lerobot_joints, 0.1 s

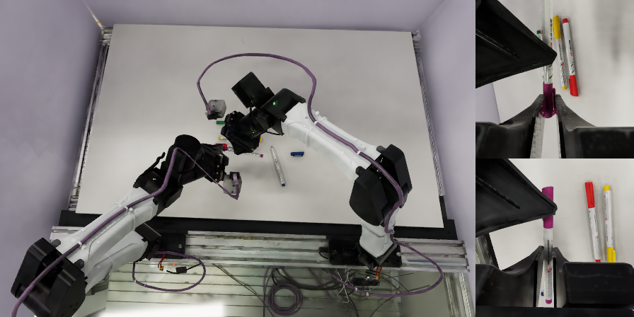R joints 45 118 100 -50 -30 -25, 268 65 116, -13 58 -80, 95 -16 -27, 9. L joints -33 63 28 -2 17 74, 263 111 112, 48 -66 -58, -69 12 -71, 13. Camera 3 47 880, 29 2 -96, 4 -100 -1
{"right_j1.pos": 45.0, "right_j2.pos": 118.2, "right_j3.pos": 99.6, "right_j4.pos": -49.7, "right_j5.pos": -30.4, "right_j6.pos": -24.6, "right_grip.pos": 11, "left_j1.pos": -33.1, "left_j2.pos": 63.4, "left_j3.pos": 27.7, "left_j4.pos": -1.7, "left_j5.pos": 16.5, "left_j6.pos": 73.7, "left_grip.pos": 16}

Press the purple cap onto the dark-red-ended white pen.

{"right_j1.pos": 46.1, "right_j2.pos": 118.4, "right_j3.pos": 101.1, "right_j4.pos": -44.7, "right_j5.pos": -31.9, "right_j6.pos": -24.7, "right_grip.pos": 0, "left_j1.pos": -35.4, "left_j2.pos": 64.3, "left_j3.pos": 29.4, "left_j4.pos": 0.2, "left_j5.pos": 21.3, "left_j6.pos": 73.2, "left_grip.pos": 0}
